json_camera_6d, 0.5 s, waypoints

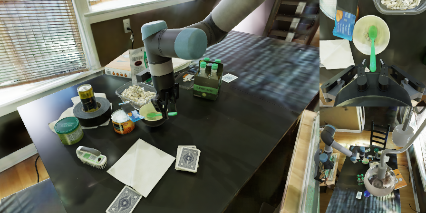R 35 17 690, 18 84 51, 59 -51 63, 43. Camera 525, -4 -80 -60
{"arm": {"position": [0.035, 0.017, 0.690], "rotation": [-0.784, -0.186, 0.592, 0.593, -0.505, 0.626], "gripper": 0.043}}

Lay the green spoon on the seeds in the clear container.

{"arm": {"position": [0.035, 0.022, 0.694], "rotation": [-0.785, -0.185, 0.592, 0.592, -0.506, 0.627], "gripper": 0.000}}
